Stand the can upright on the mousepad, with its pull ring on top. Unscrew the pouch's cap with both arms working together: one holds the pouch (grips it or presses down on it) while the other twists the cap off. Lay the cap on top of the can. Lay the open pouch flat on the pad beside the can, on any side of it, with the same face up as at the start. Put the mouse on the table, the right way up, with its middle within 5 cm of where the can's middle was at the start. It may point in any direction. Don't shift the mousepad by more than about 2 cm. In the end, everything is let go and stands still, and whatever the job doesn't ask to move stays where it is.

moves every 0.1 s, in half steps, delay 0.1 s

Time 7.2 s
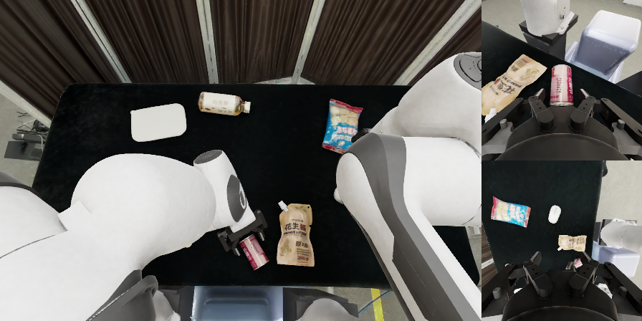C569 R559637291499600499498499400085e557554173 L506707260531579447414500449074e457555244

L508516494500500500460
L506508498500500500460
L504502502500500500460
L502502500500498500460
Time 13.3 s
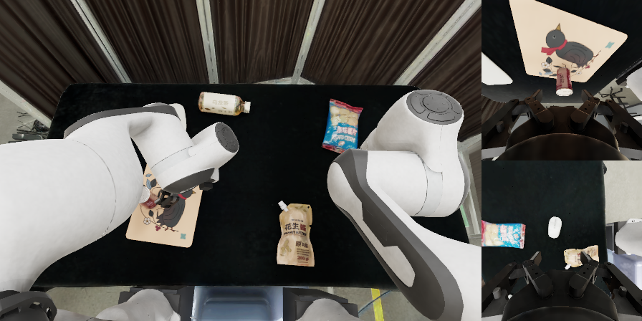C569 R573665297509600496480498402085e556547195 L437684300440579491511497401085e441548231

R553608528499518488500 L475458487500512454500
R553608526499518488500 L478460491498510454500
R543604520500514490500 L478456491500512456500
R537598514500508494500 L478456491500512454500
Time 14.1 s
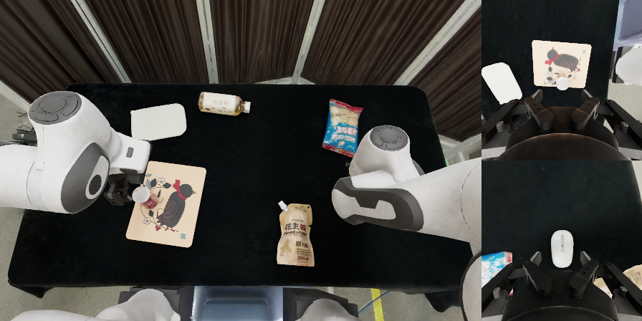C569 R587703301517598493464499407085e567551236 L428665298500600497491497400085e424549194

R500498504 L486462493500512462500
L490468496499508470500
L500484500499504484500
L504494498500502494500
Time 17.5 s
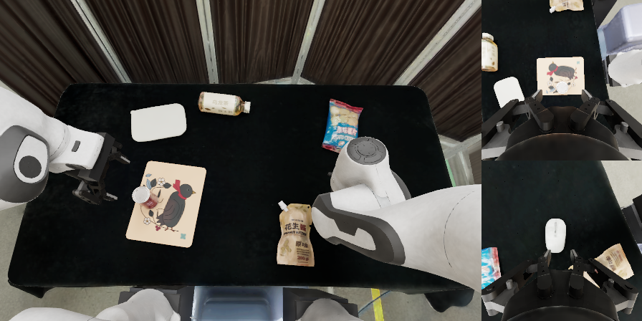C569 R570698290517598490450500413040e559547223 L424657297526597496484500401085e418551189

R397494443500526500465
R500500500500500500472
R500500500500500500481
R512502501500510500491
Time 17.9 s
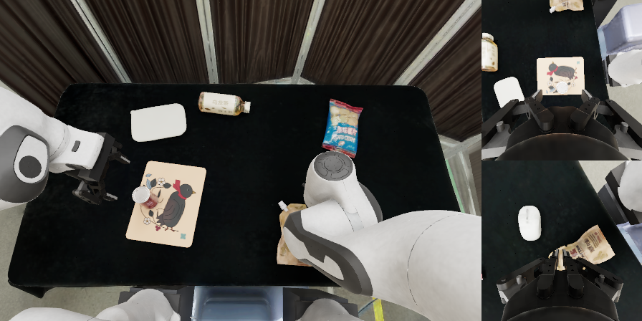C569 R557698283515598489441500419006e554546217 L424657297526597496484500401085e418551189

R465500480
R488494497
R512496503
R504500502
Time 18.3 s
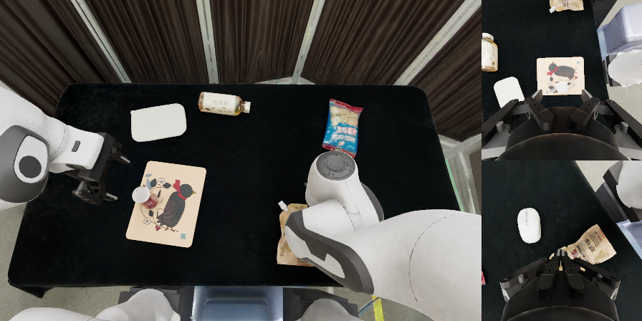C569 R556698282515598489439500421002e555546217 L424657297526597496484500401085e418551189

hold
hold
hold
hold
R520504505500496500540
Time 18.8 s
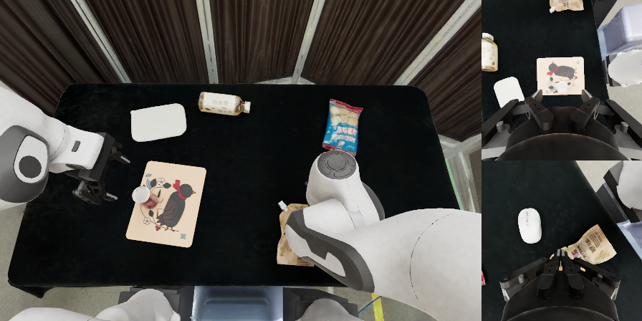C569 R556698282515598489439500420002e555546218 L424657297526597496484500401085e418551189

R541508512500494500540
R571514523500490500540
R583518528500486502540
R588518530500486500540
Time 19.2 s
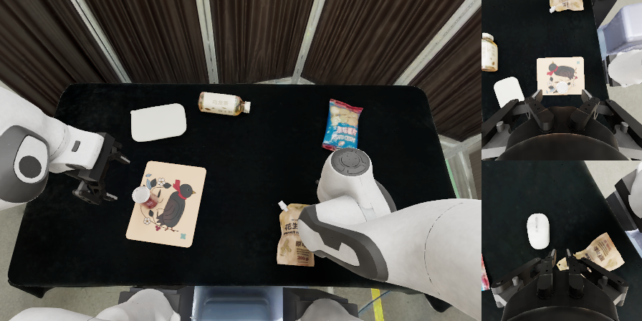C569 R566700285516598489444500417027e558547222 L424657297526597496484500401085e418551189

R585516528500486500540
R563512523502490500540
R545510516502494500536
R518504505500496500527
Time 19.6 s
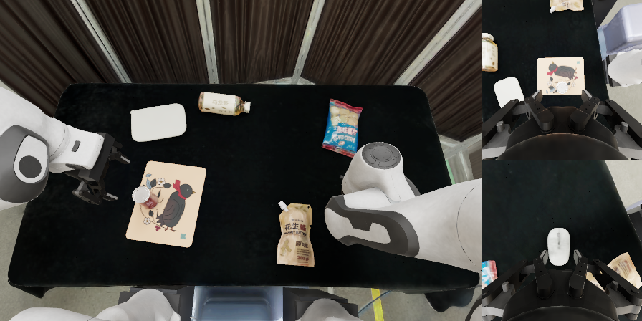C569 R582703290516598490450499413062e564548230 L424657297526597496484500401085e418551189

R504500502500498500519
R500498502500498500510
hold
hold
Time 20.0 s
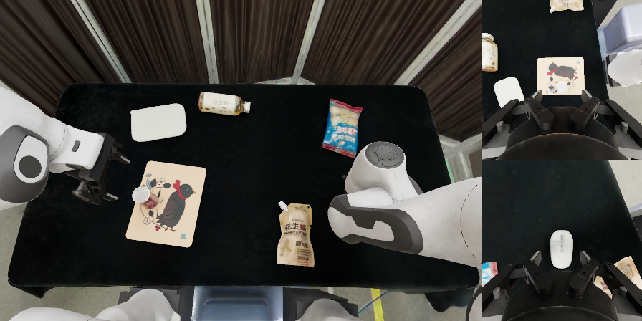C569 R583703291516598490452499412085e565549231 L424657297526597496484500401085e418551189

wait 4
R502514498
R504530496500502500500
R504540496502504500495
R504538500502502500495
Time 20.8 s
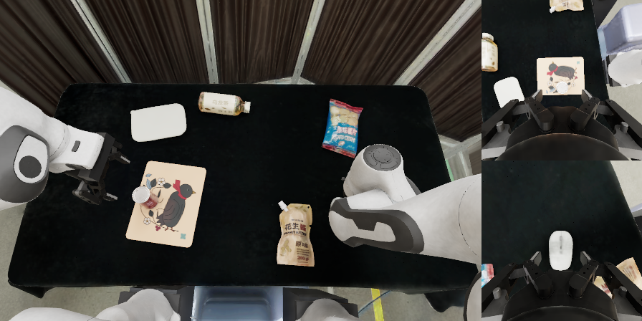C569 R583707290516598490451499413084e566550234 L424657297526597496484500401085e418551189

R506530502
R504526500
R502518502500502502460
R500508502500502502460
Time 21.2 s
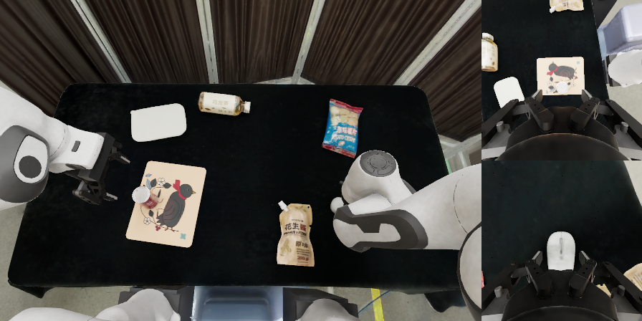C569 R584712289517598490451499413078e569553241 L424657297526597496484500401085e418551189

R500500504500500500460
R498502500500500500460
R498502498500500500460
R498502498500500500460
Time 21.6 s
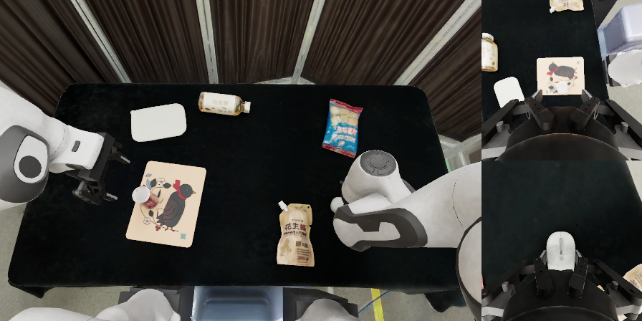C569 R584713290516598490450499413058e569553241 L424657297526597496484500401085e418551189

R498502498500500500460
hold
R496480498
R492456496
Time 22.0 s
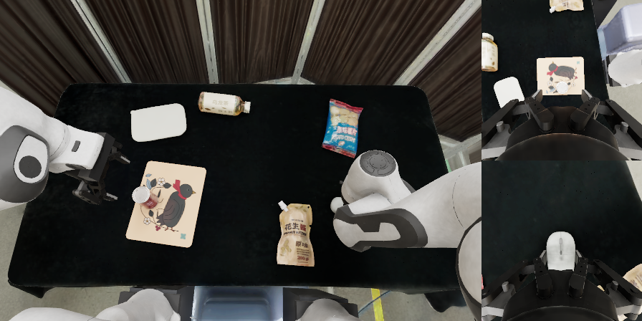C569 R584713290516598490450499413058e568552239 L424657297526597496484500401085e418551189

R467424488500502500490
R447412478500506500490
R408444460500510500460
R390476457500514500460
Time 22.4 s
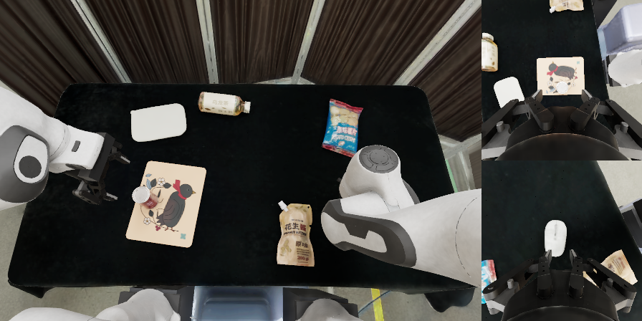C569 R576699287516598490448500415038e561547224 L424657297526597496484500401085e418551189

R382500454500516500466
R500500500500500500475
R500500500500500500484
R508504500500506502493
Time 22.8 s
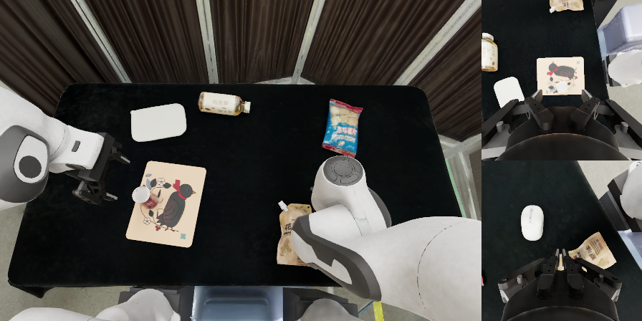C569 R562698281516598489443500418004e555546216 L424657297526597496484500401085e418551189

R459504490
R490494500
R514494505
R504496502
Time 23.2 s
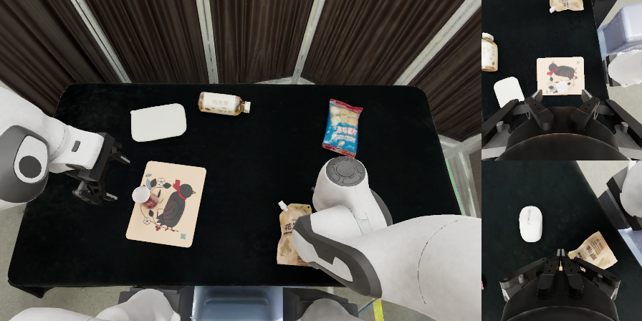C569 R560699280515598489442500419002e555546217 L424657297526597496484500401085e418551189

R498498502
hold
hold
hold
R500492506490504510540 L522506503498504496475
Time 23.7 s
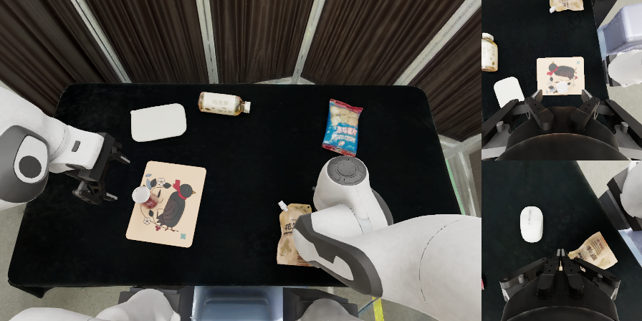C569 R560699280515598489442500419002e555546217 L424657297526597496484500401085e418551189

R498486510483508521540 L544510506496508492475
R497478520476512533540 L581520514489514486479
R497480520474514537540 L597526521487516483488
R497480518472514539540 L611528525485518479500
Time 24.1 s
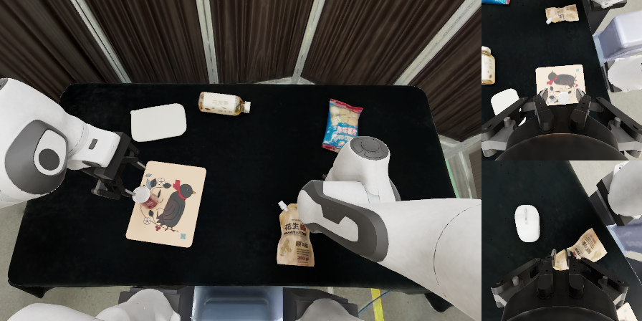C569 R560696282497597476438480425027e558546220 L437660297532594489476497403061e418549196

R499478522474514537540 L611526523487520477500
R499478522474514537540 L613526521487520477500
R499480522474514537536 L611526521487520479500
R501480520472514537527 L613528523487520479500
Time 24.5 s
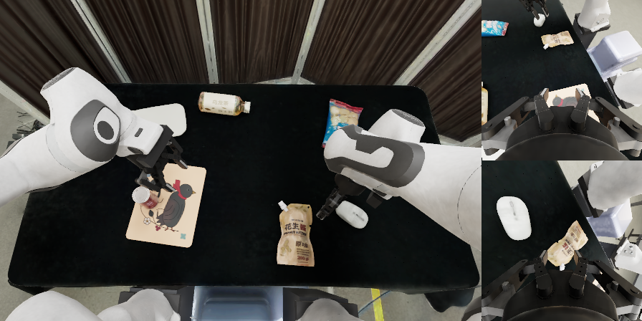C569 R559690286468586459440448439062e562549231 L461666301544586474461493408060e423547217

R501478520474514537519 L613526525487518479500
R501478522474514537510 L611528525487518479500
R503478522474514537500 L611528523487520479500
R503480522472512537500 L613526523485520479500
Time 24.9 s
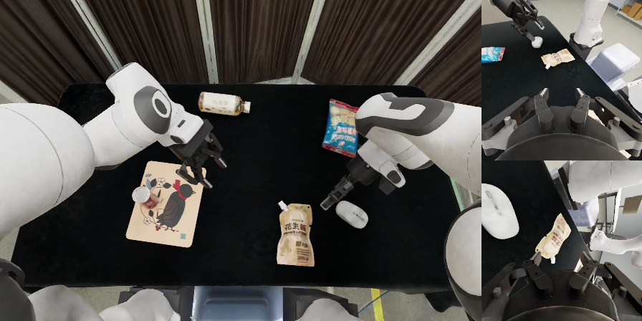C569 R559685289442563449453423458085e569555246 L485671304553575459446492416060e439549237

R503480522474514537500 L613526523485520479500
R503478522474514537500 L611532521487520479500
R505478522474514535500 L607540519487520479500
R505478522472514535500 L595560510485520479500
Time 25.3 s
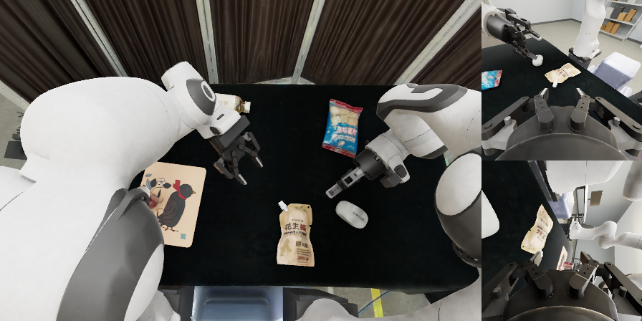C569 R558680293422533447474406479085e578566259 L509678307556561444433494426060e456560254

R503480524472514535500 L584576504485522479500
R503484518477512531500 L552594492489518480500
R505488516483508523500 L529596485491514484500
R502494508490504510500 L509570486494508490500
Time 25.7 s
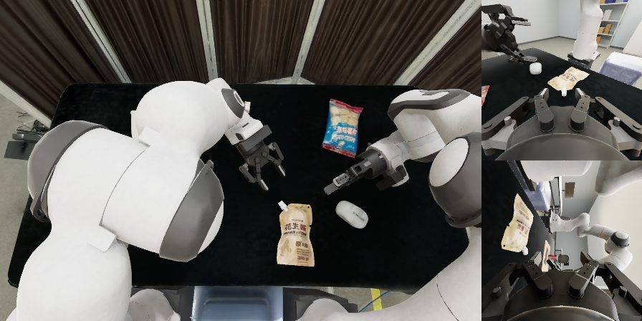C569 R559675297413503452497400498085e586578267 L524695306556546431423499437060e467578270

R502500504 L508548494496506494500
R500504500 L506518500
R500504498 L500506500
R500504498
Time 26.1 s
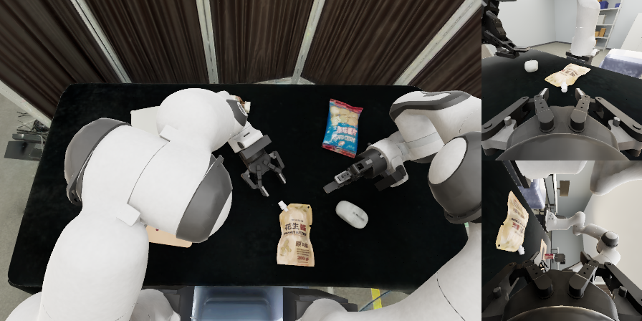C569 R559674298412499453501400500085e588580268 L526703304555542428420500439060e469586275

R500504498
hold
hold
hold
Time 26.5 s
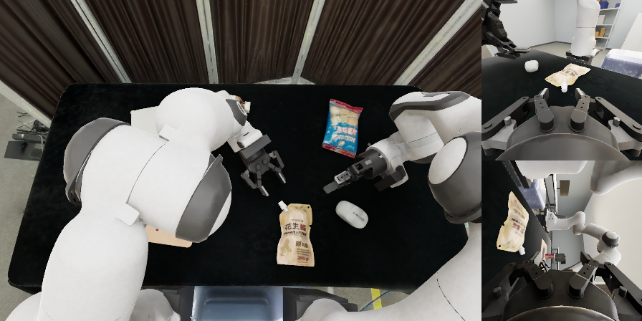C569 R559675298412500453500400501085e588580268 L526703304555542428420500439060e468586275

hold
hold
L507512484500502500482
L517522469500504500482
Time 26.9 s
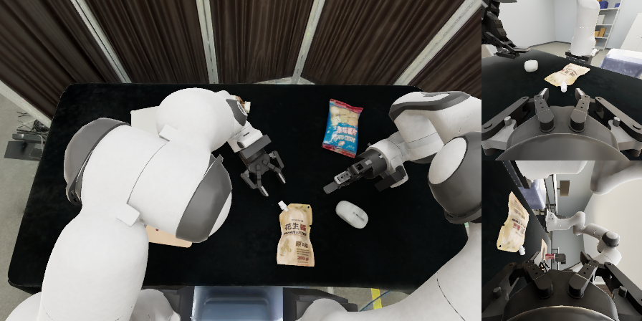C569 R559675298412500453500400501085e588580268 L526703304555542428420500440058e469586275

L522530459500504500486
L522530465
L515520477
L511516483
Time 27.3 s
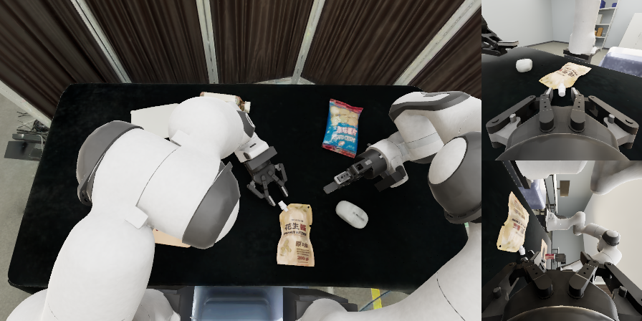C569 R559675298412500453500400501085e588580268 L530708296553542426419499442041e472587274

L511512487
L511512487
L508510492500500500460
L504504498500500500460
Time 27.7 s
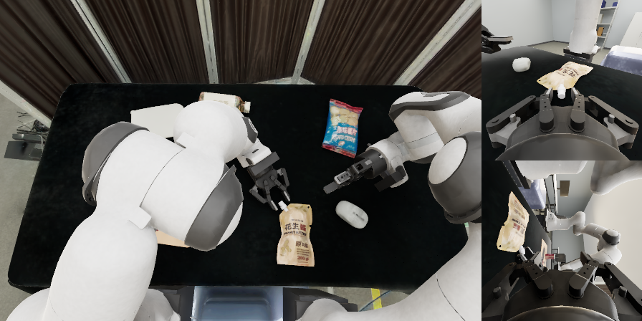C569 R559675298412500453500400501085e588580268 L532711294553542426419499442040e473587274

L502500502500500500463
L500502500500500500472
L500502500500500500481
L500502500500500500482
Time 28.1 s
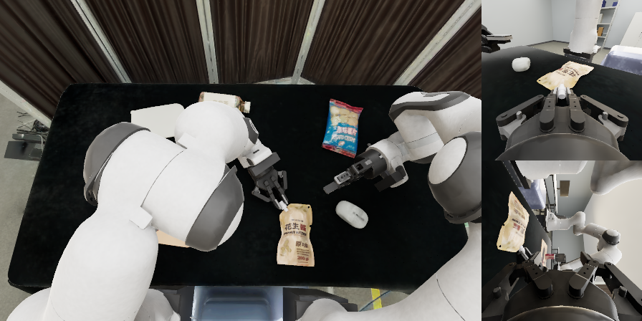C569 R559675298412500453500400501085e588580268 L532711294553542426419499442018e473587273

L500502500500500500482
hold
L500478500
L500454500
L494420500500496500490
L486400499500492498490
L464406498500478498490
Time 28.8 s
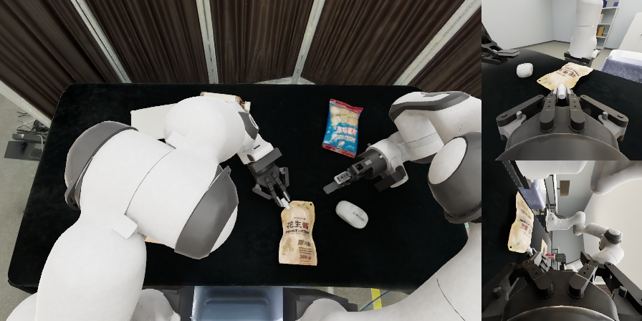C569 R559675298412500453500400501085e588580268 L532701294554543427420500440018e469580270

L448418500498468500490
L434432501500458498490
L432436501500456498490
R479500489 L432440501500452498490
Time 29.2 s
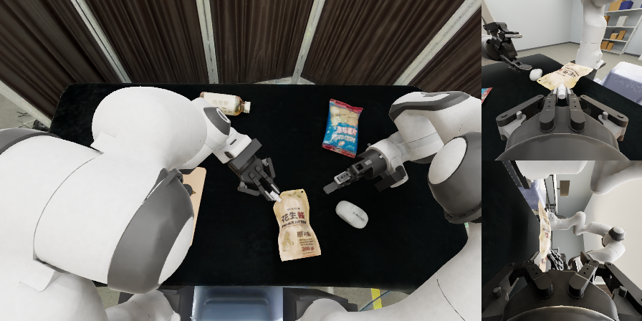C569 R559675298412500453500400501085e588580268 L520686296570543443437500423018e458564260

R459500480 L432438499500454498490
R428500465 L448450500500464500490
R414500460 L462460500500474500490
R428500465 L488480501500488498490
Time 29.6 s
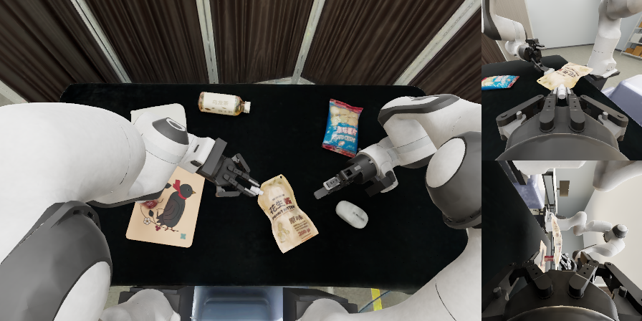C569 R549675293412499452500400501085e584576267 L507675296583543466462500408018e445553247

R449500476 L498492498
R482498493 L504496498
R496498498 L504494500
L504494500
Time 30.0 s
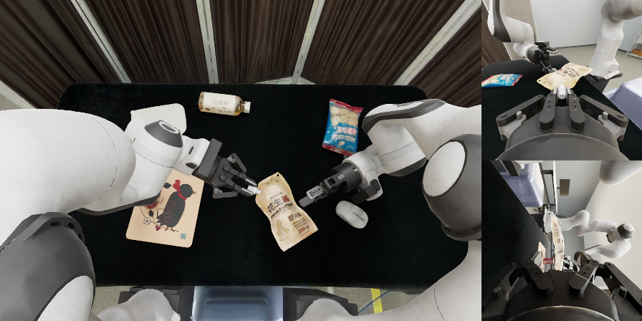C569 R540675288412500452500400501085e580572265 L506674296585543468465500406018e443552244

L504494500
L502496500
hold
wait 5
R486500495500500500470
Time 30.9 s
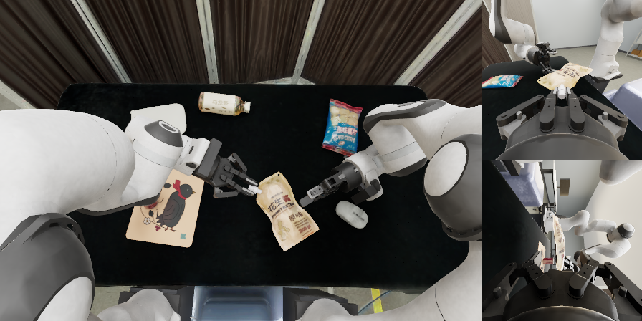C569 R540675288412500453500400501085e580572265 L506674296585542468465500406018e443552244

R473500487500500500470
R457500476500500498474
R457502474500500498483
R471500483502500500492
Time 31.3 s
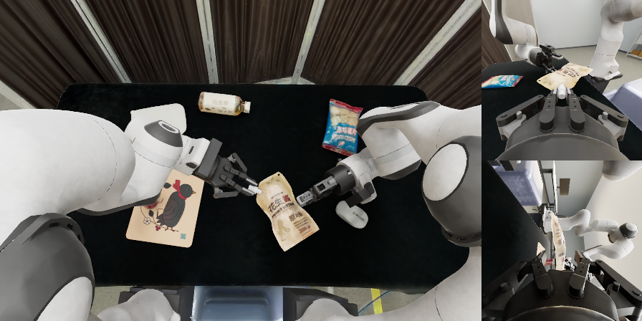C569 R534675285412500452500400501059e579570264 L506674296585542468465500406018e443552244

R481502489
R482502491
R484500491
R492500494500500500460
